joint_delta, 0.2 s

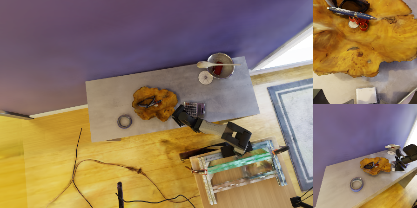R joints 48 114 52 11 9 10, 300 -289 23, 37 -53 -77, -82 -58 0, 46. Camera 491 -169 1360, -4 -18 -98, -97 24 0

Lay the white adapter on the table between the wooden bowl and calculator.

R500475509469500500501
